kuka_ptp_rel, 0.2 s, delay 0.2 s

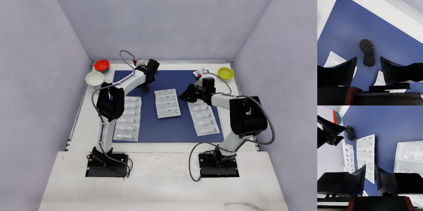R joints 8 101 50 8 -35 34, 375 -131 74, 50 66 -56, 7 -68 -73, 30. L joints -29 129 107 -41 -39 -51, 492 125 84, 61 36 -71, 52 -86 1, 78. Camera -113 14 851, 48 0 -88, 0 -100 0

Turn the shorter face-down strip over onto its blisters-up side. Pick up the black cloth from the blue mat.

R: PTP_REL {A1 0.93, A2 2.15, A3 -1.21, A4 3.84, A5 0.69, A6 0.80}
R: GRIP(30.1)
L: PTP_REL {A1 -0.04, A2 2.08, A3 0.54, A4 0.60, A5 -0.66, A6 -1.60}
L: GRIP(77.8)
